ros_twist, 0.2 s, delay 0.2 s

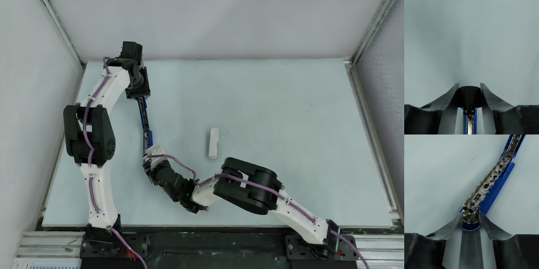R 272 226 25, 74 64 -19, 65 -76 -2, 23. L 501 268 109, 48 8 -87, 17 -99 0, 28. Camera -170 3 961, 51 4 -86, 2 -100 -4

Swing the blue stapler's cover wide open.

right_twist: {linear: {x: -0.002, y: 0.000, z: 0.000}, angular: {x: 0.00, y: 0.00, z: 0.00}}
right_gripper: {position: 0.022}
left_twist: {linear: {x: 0.003, y: 0.001, z: 0.003}, angular: {x: 0.01, y: -0.02, z: -0.04}}
left_gripper: {position: 0.025}
